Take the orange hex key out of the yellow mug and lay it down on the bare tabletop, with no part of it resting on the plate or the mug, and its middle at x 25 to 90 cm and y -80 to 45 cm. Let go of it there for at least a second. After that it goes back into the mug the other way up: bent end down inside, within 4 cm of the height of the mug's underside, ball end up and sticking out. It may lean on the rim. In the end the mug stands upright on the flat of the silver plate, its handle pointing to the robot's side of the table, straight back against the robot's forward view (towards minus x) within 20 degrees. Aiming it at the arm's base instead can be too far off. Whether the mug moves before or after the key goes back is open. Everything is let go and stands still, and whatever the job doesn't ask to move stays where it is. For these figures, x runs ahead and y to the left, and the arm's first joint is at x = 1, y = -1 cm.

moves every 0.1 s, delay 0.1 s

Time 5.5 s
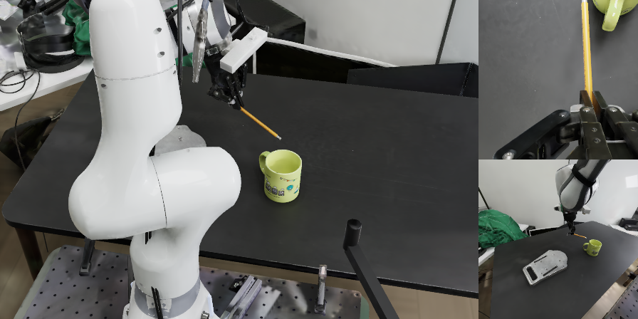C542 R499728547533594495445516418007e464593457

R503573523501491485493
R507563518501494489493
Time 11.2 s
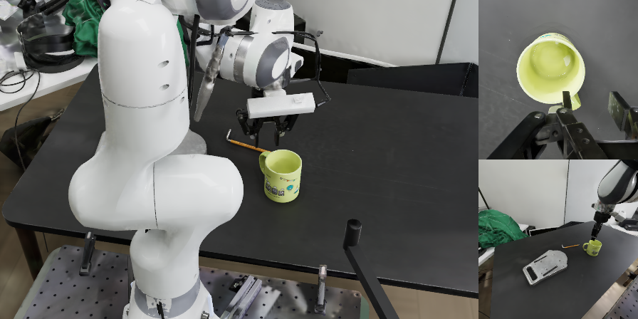C542 R516726513499600500402499482042e479582433

R501500502
R501499502
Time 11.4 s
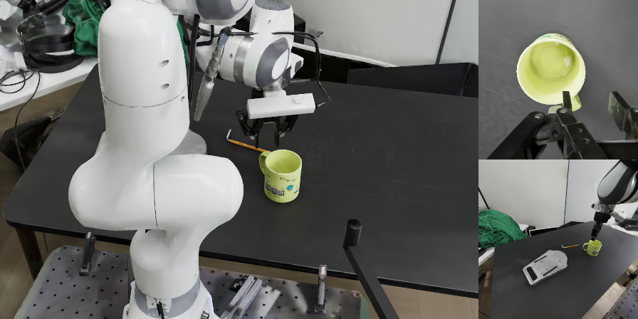C542 R516726513499600500402499482042e479582433

R500499502
R501503500
R501508497
R501521492
R501532487
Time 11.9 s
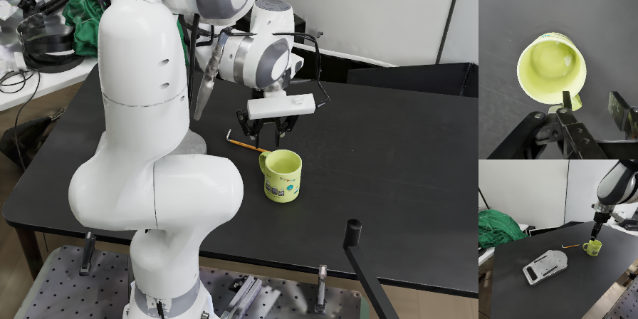C542 R516727513499600500402499482042e479582434

R501539485
R500541486
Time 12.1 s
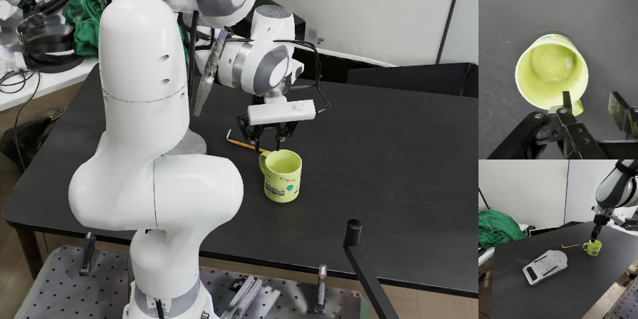C542 R516731512498600500402498482042e478583438

R500534490499500499489
R500527494499500499489
